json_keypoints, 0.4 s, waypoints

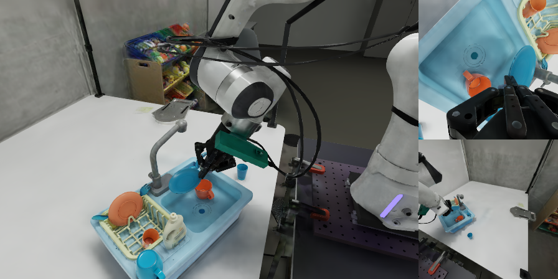R 466 78 179, 46 21 -86, 80 32 50, 3. Camera 289 549 640, 26 -78 -57, -95 -32 0
{"arm": {"points": [411.3, 53.0, 283.1, 456.9, 74.3, 173.5, 475.4, 81.7, 185.2]}}

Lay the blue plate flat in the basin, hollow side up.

{"arm": {"points": [406.5, 78.4, 236.4, 453.6, 96.0, 127.0, 469.9, 102.4, 136.9]}}
